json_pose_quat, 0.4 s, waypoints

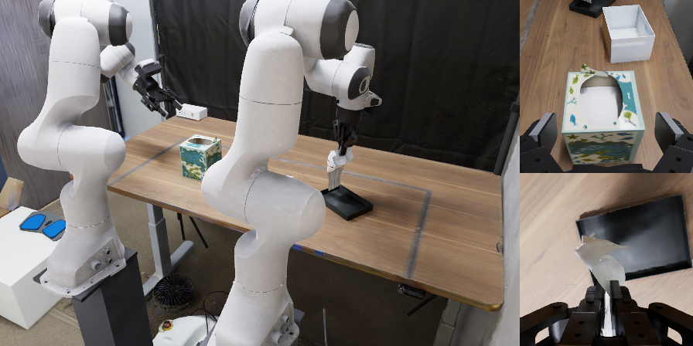R 572 -257 192, 4 8 -100, -70 -71 -9, 5. L 534 365 234, -2 -82 -57, -100 2 1, 74. Camera -606 -544 764, 79 38 -48, 44 -90 0
{"right": {"position": [0.572, -0.257, 0.192], "rotation": [0.046, -0.924, 0.380, -0.002], "gripper": 0.005}, "left": {"position": [0.534, 0.365, 0.234], "rotation": [0.331, 0.624, -0.631, 0.321], "gripper": 0.074}}

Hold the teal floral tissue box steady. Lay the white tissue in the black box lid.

{"right": {"position": [0.557, -0.286, 0.091], "rotation": [0.139, -0.919, 0.368, -0.022], "gripper": 0.000}, "left": {"position": [0.534, 0.365, 0.235], "rotation": [0.331, 0.624, -0.632, 0.320]}}
